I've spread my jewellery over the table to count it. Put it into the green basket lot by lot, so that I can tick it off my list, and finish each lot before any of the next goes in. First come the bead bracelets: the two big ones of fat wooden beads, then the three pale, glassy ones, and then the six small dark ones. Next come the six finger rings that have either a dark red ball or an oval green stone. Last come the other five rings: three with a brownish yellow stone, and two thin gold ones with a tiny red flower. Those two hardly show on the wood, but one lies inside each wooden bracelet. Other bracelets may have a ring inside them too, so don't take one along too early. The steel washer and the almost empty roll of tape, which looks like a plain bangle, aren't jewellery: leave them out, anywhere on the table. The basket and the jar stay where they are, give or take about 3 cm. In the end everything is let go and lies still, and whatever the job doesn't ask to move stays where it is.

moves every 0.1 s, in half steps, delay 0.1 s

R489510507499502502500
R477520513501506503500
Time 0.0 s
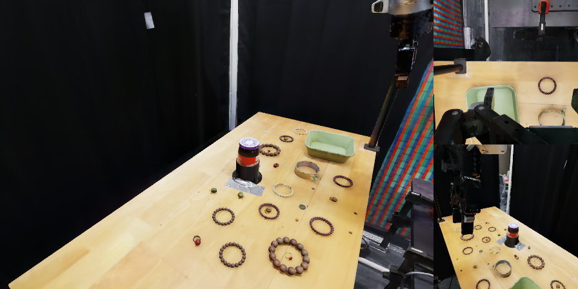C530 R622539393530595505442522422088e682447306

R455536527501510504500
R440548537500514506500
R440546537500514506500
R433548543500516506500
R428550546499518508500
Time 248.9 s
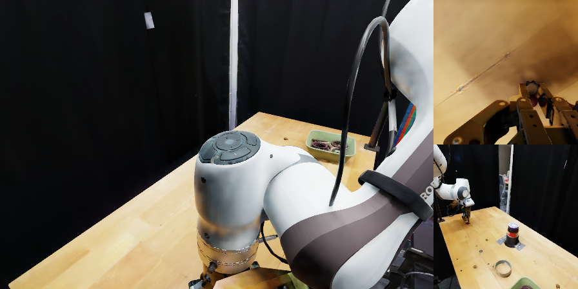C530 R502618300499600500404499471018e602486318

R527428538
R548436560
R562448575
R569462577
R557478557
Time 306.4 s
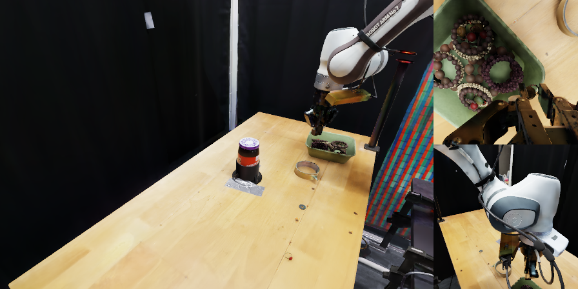C530 R596596437500600503404501472020e645460355

R537508573491496501490
R526508561491496501490
R528518564493496502490
R528526564493496502490
R529530564493496502490
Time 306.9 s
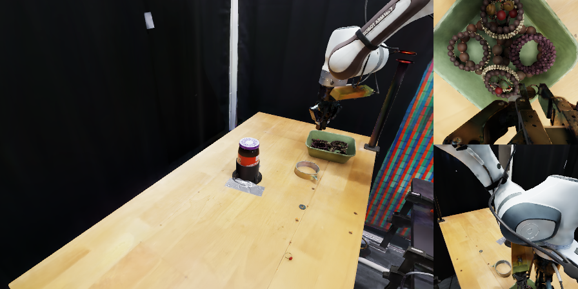C530 R604596447500600503404501472020e646462360

R526542557492496499490
R519548546491496501490
R508550534493496502490
R496540524493496502490
R490538518495498503490
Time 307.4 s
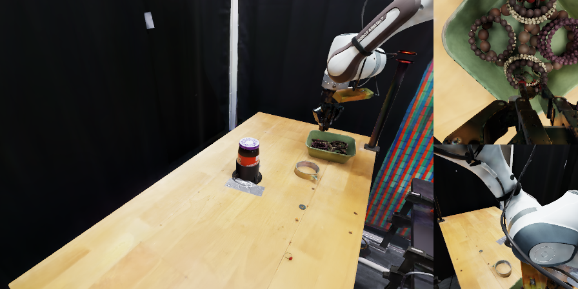C530 R610603454501600501404502472020e646466365

R487534515
R487534513
R487534515
R486528517
R486528517
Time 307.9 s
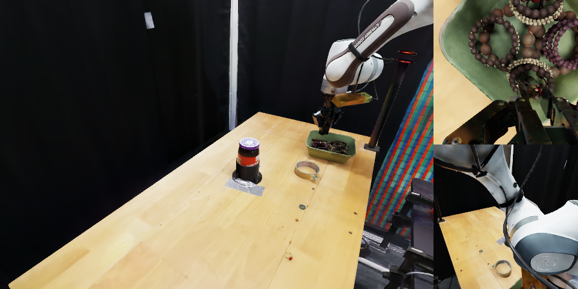C530 R611606453502600500404502472020e645468367

R485528514
R485530514499496504490
R485526514499496504490
R485522514499496504490
R485518514498496506490
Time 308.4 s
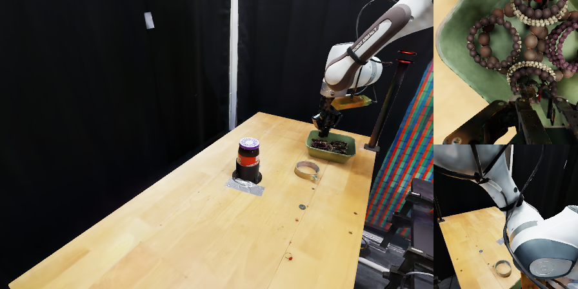C530 R611609453502600500404502472020e644469369

R484514516498496506490
R485512514
R491510510
R492506504
hold
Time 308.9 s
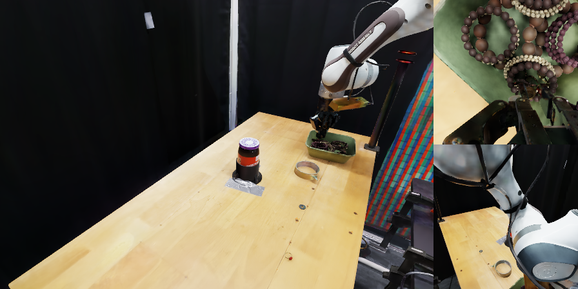C530 R609611455500600499404500470020e644471370

hold
R501496496
R501496496
R503496497
R501496496
R501496496
R501496496
R501496496
R501496496
R501496496500500500514
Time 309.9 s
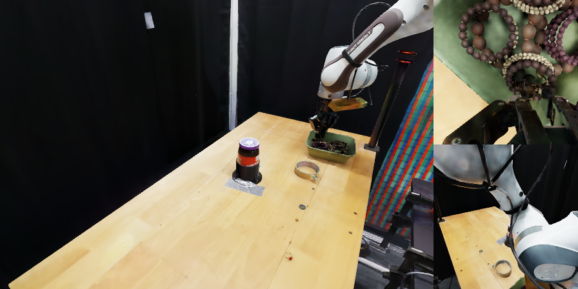C530 R609611456499600499404499470020e644472371

R501494496500500500509
R502480492501500498509
R505466491
R502440475501500498512
R500418460499500497512
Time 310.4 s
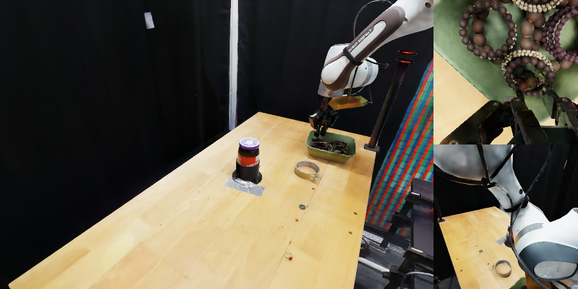C530 R608608456499600500405499470031e644469369

R488428435499500497510
R475444414
R466466398
R477484417497504495500
R478496419500504494500
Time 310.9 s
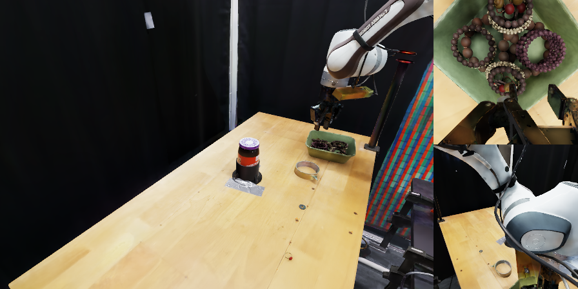C530 R602598444497600499405497469041e646462360

R477504423502504494500
R470508417502504494500
R475506435503504497500
R471504434505504497500
R469504433505504497500
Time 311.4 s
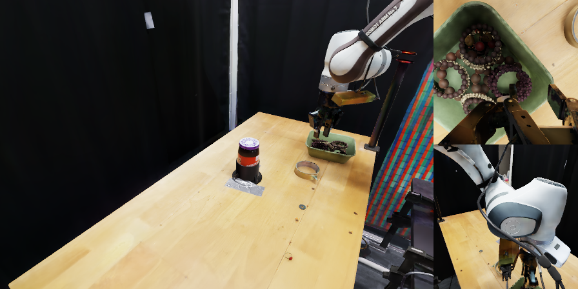C530 R597599431499600497405498469041e646459354

R464506423507504498500
R471504440507504498500
R471504436507504498500
R469504433505504497500
R464504425505504497500
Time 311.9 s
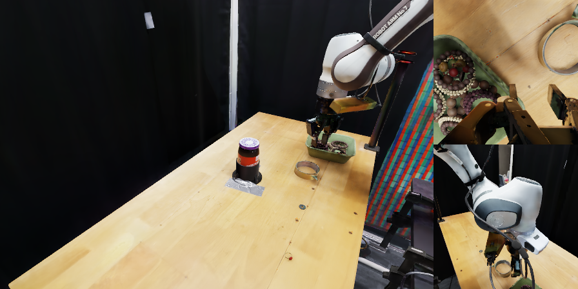C530 R590600418499600497405498470041e645457350

R471504440507502498500
R468504437507502498500
R467504434507504498500
R462504424507504498500
R469504441506504500500
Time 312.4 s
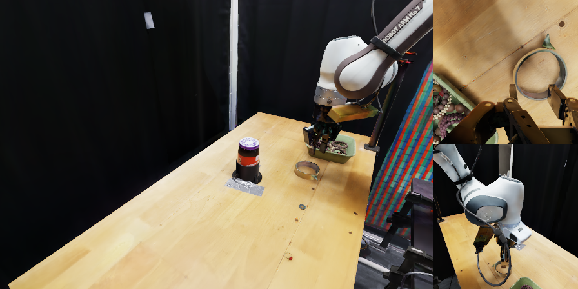C530 R583601405500600497405499469041e644456346

R467504439504504499500
R466504436504504499500
R461504426504504499500
R467504441506504500500
R466504436506504500500
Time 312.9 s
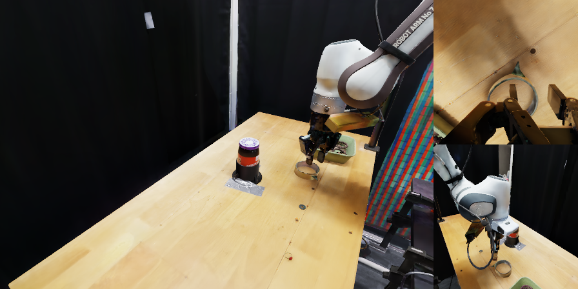C530 R576602392500600497405499469041e642455342

R464504436506504500500
R459506426506504500500
R467504441506502500500
R465504438506502500500
R464506436506504502500
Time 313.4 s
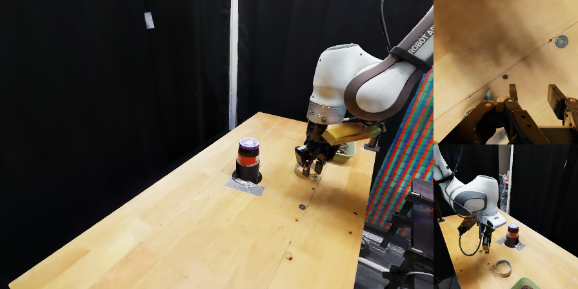C530 R569603379500600497405500469041e640455339

R458506428506504502500
R467506441
R464508438
R460508434
R455510426
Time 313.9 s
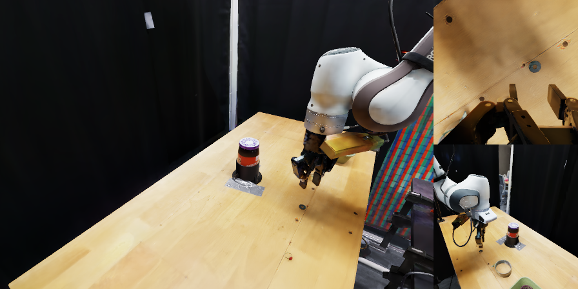C530 R563603367500600498405499469041e638455336

R462512441
R459514438
R455518437
R446520428
R452518442
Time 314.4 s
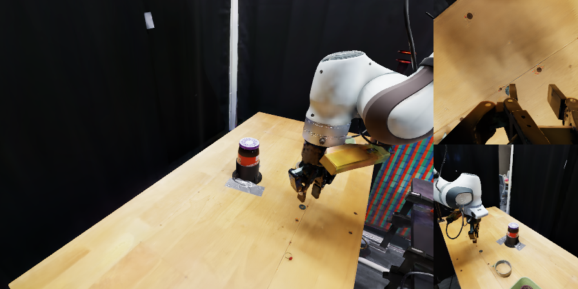C530 R558604353500600499405500469041e636455333

R448518439
R445520438
R439520428
R450520441
R449524437
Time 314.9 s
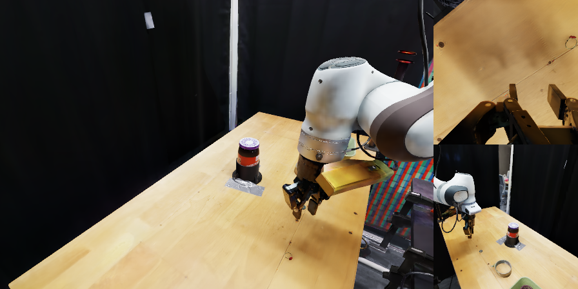C530 R550605339499600499405499469041e632457330

R448526435
R446528434
R450540440
R459548453
R466552468
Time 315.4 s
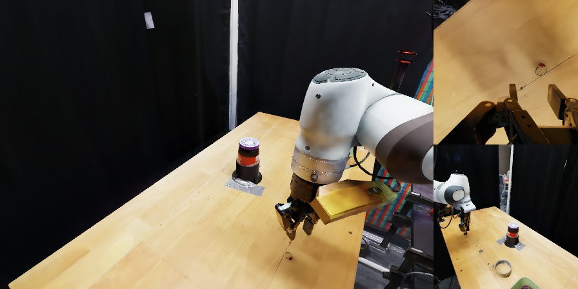C530 R544608328500600499405499469041e627460328

R472544482
R475542492
R479540499
R482540503
R482538503
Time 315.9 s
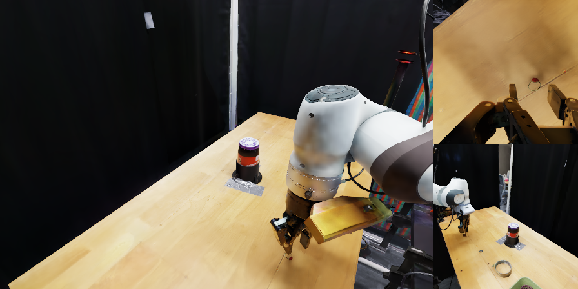C530 R543613326500600498405500469041e622463329

R485532501
R483530501
R485530501
R485532501
R485530501
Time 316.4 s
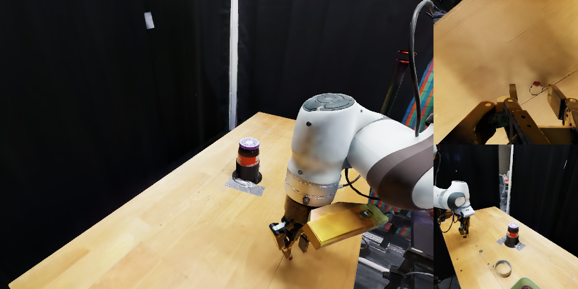C530 R542616326500600498405500469041e620465329

R485526501
R484522503
R484518503
R486516504
R489514501
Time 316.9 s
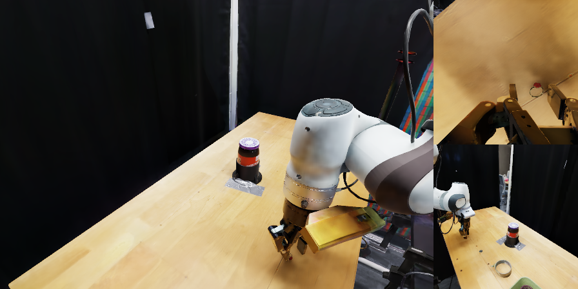C530 R541618327500600499405500470041e619466329

R492510499
R496506501
hold
hold
hold
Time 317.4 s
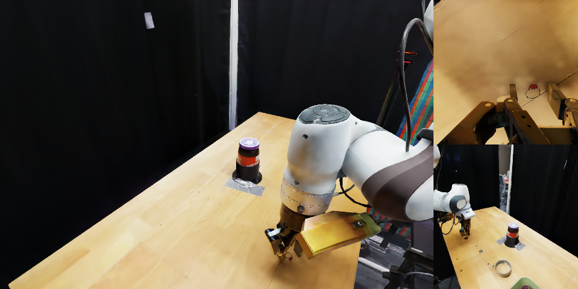C530 R540620327500600500404500471041e617468328

R503496499
R503496499
R503496499
R503496499
R503496499
R503496499
R503496499
R503496499498500499460
R503496499498500499460
R503496499498500499462
R503498499498500499472
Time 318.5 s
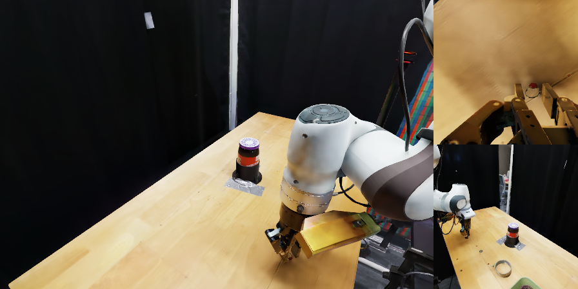C530 R540620327500600500404500471018e617468328

R503498499498500499483
R504500499498500499483
R504500501498500499483
R504500501
R504500501
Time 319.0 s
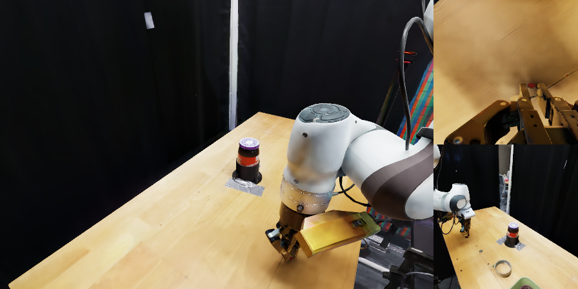C530 R540619327499600500404499471017e617468329

R504500499
hold
hold
hold
hold
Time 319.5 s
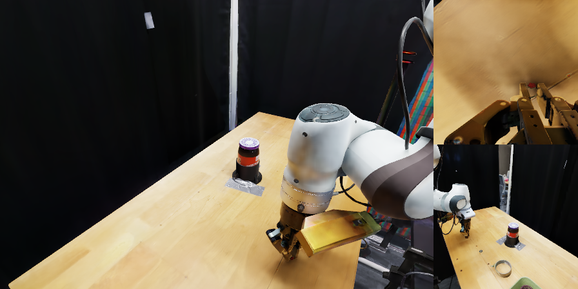C530 R540619326500600499404499471017e618467329

hold
R500484500
R500468500
R516444516
R536426533
R557432552
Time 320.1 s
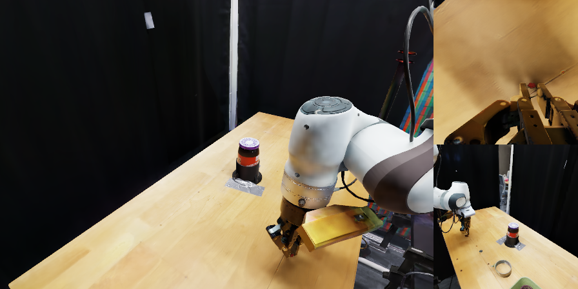C530 R541614328499600499404498471017e621464329

R572444563
R579458568
R564474548
R562482548
R562486550
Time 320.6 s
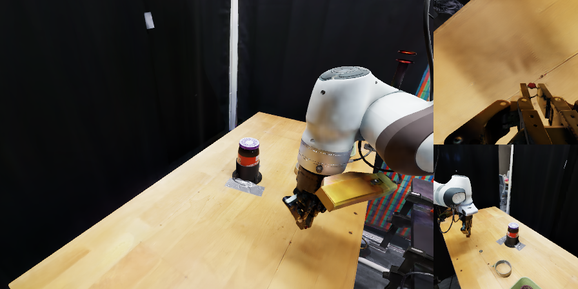C530 R552607339499600499404499471017e632457330

R565486557
R552488548
R552486553
R553486557
R559486565
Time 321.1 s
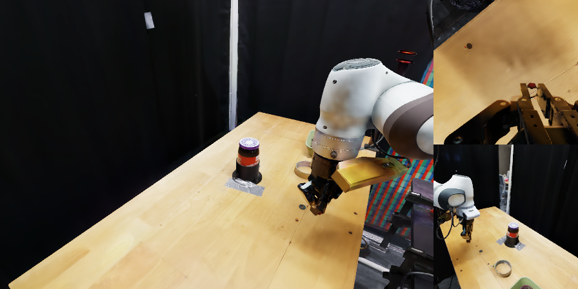C530 R564605348501600498404501470017e639454331

R545488557
R546488559
R548488560
R556488567
R543490556
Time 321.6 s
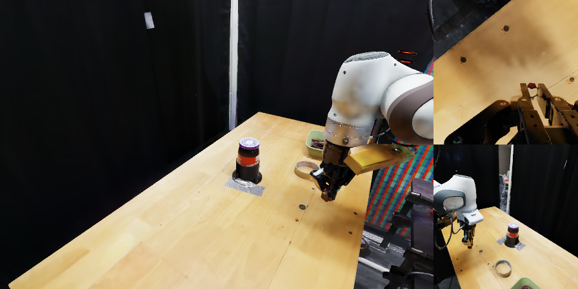C530 R575604359502600498404501470017e645452331

R543488560
R545488563
R552486572
R541488562
R542488564
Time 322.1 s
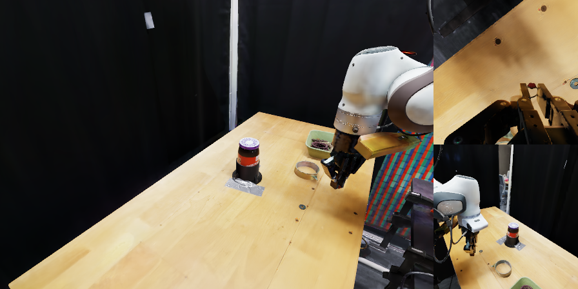C530 R586602371501600498404501471017e650450332

R542488566
R549486575
R538488565
R539488567
R540488572
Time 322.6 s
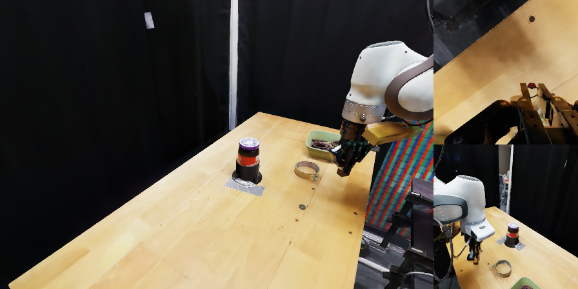C530 R595601382500600498404500470017e653449333

R545488580
R536488569
R533488572
R531486578
R534486589
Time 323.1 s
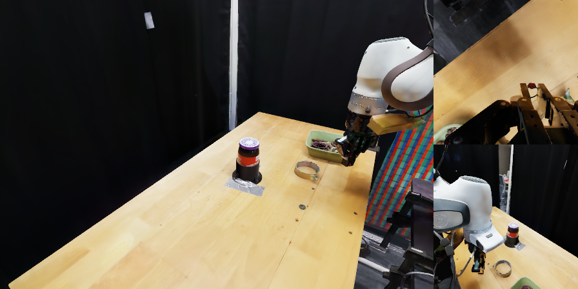C530 R603600392499600499404499470017e656449334

R527488578
R526490582
R526494588
R529498598
R523502585
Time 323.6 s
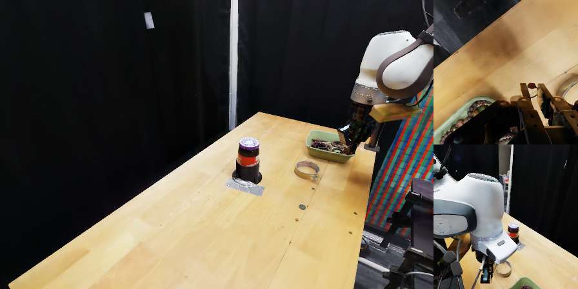C530 R609597405498600500404498470017e657449337

R524510588
R525518592
R527522597
R528534589
R523544577
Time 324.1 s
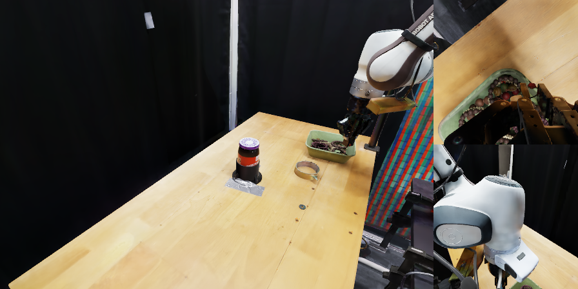C530 R615598418498600500404498471017e655452343

R516548562
R507538549
R502536539
R500534534
R498534531
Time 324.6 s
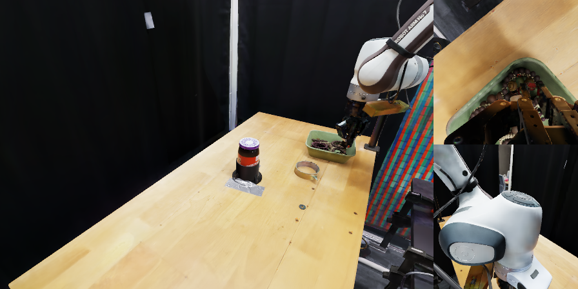C530 R618604422499600497404498471017e651455349

R498534531
R498528531
R497526528
R497526528
R495528528
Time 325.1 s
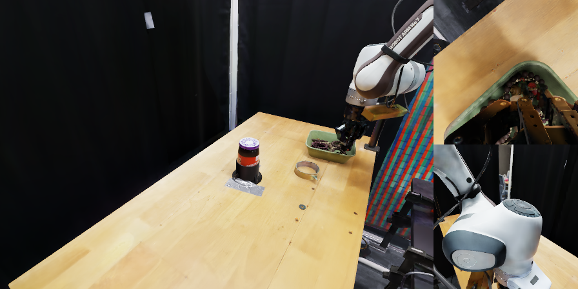C530 R619607422499600497404499471017e650456351

R495526528
R495522528
R493516527
R493512527
R493510527
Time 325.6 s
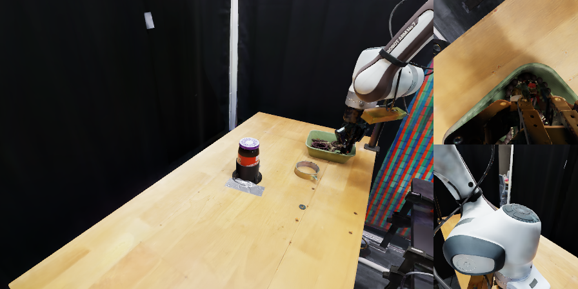C530 R619609423500600497404499471017e649457353

R494510523
R497510516
R499506508
hold
hold
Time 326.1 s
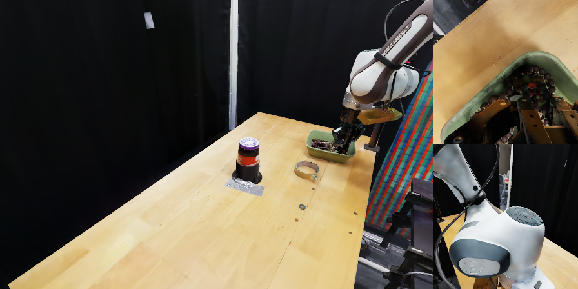C530 R618611426500600499404499471017e647459355

R501496498
R501496498
R501496498
R501496498
R501496498
R501496498
R501496498
R501496498
R501496498500500500514
R501494496500500500509
R502480494500500500509
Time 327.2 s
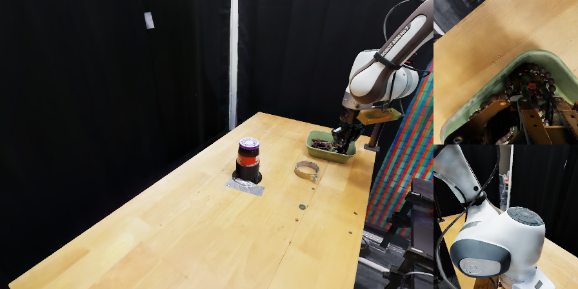C530 R618610426499600499404499471025e648458354

R505466491
R502438501501500498540
R501414509499500497540
R496394532497502497540
R489384553497504497540
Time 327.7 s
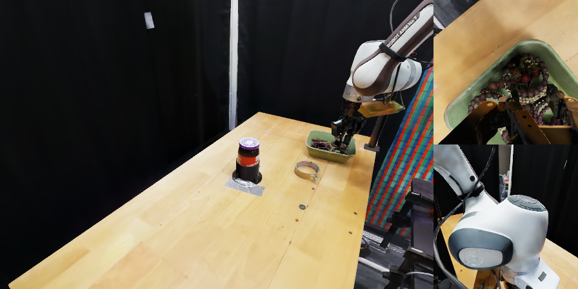C530 R617600429498600501405499469048e651456351

R486396563497504497540
R485416565495504496530
R491444554496506494520
R493462546494504494511
R496478537494504492500
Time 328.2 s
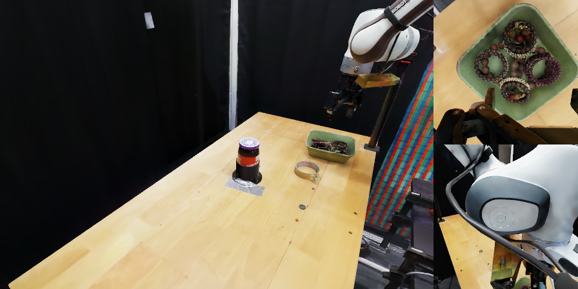C530 R613582440497600502405497469088e654453347

R496486532494504492500
R499498523496504492500
R501506515496504494500
R506512508496504494500
R507512504494504494500
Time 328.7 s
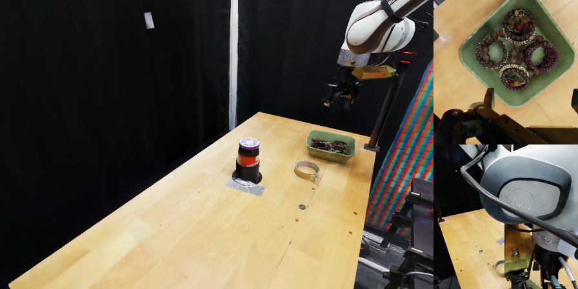C530 R612580443497600502405498469088e654454348

R505512504494504494500
R505510504496504494500
R503510505497504495500
R501508504
R497504501
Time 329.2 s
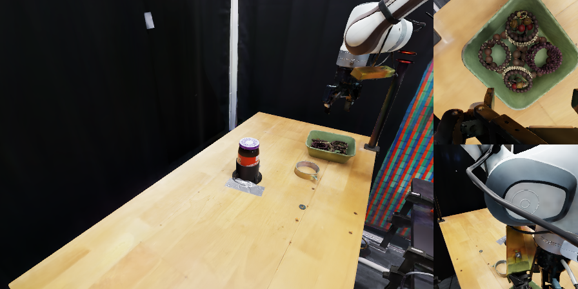C530 R613581444499600500405499470088e653454349

hold
R497498497
R499498497
hold
hold
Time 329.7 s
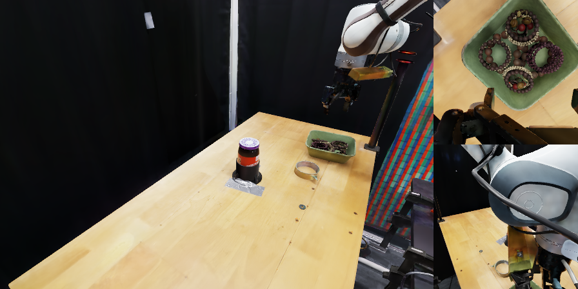C530 R612581444500600500404500470088e652455350

hold
hold
hold
hold
hold
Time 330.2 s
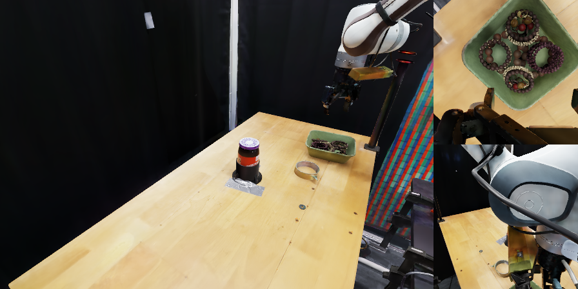C530 R613581444500600500404500471088e652455350

hold
hold
hold
hold
hold
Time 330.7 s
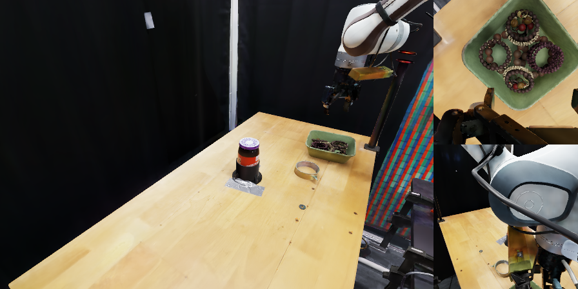C530 R613581444500600500404500471088e652455350

hold
hold
hold
